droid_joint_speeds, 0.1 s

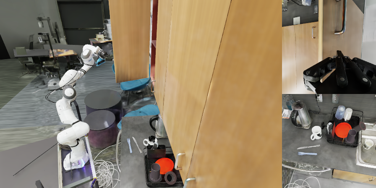R joints -77 -42 82 -54 -24 90 58, 493 284 717, 65 -72 -25, 74 67 0, 1. Camera 81 -1112 1205, 37 77 -51, 90 -43 0

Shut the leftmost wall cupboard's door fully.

[0.07, -0.02, -0.04, -0.08, -0.04, 0.04, 0.04, 0.99]
